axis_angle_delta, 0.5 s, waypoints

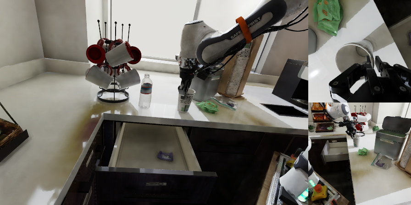R 544 31 103, 7 -26 -96, -24 93 -27, 18. Camera 172 682 369, 60 -69 -41, -71 -69 12

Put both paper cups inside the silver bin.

position: 0.3 -1.6 0.6; rotation: -0.19 0.98 0.09 0.5; gripper: 0.8
